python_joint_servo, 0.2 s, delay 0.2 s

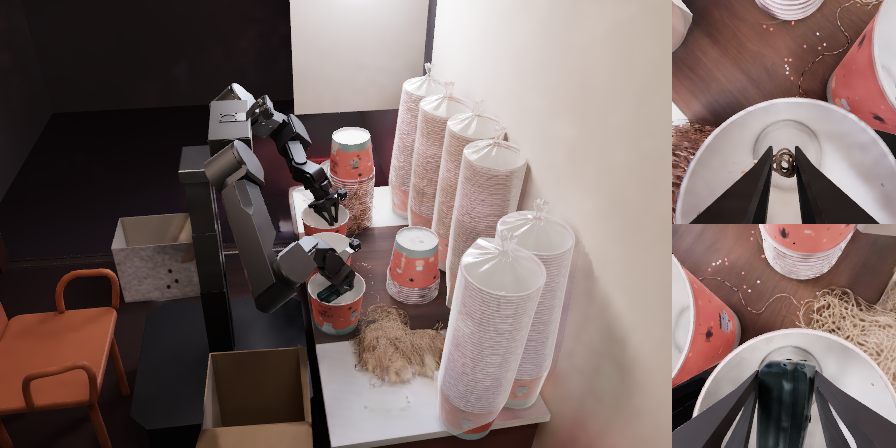R joints -35 68 81 -128 -60 -33 38, 289 -245 124, 40 24 -88, 51 -86 -1, 52. L joints 40 -42 -86 125 44 39 -58, 301 90 118, 34 -33 -88, -70 -71 0, 21. Camera 80 -1607 1277, 11 82 -56, 99 -13 0
right.servo_j([-0.608, 1.191, 1.414, -2.235, -1.054, -0.578, 0.664])
right.gripper.move(0.052)
left.servo_j([0.696, -0.736, -1.508, 2.185, 0.775, 0.676, -1.013])
left.gripper.move(0.021)

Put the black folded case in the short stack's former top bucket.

right.servo_j([-0.537, 1.128, 1.428, -2.102, -1.022, -0.555, 0.592])
right.gripper.move(0.041)
left.servo_j([0.630, -0.710, -1.535, 2.063, 0.775, 0.627, -0.906])
left.gripper.move(0.009)
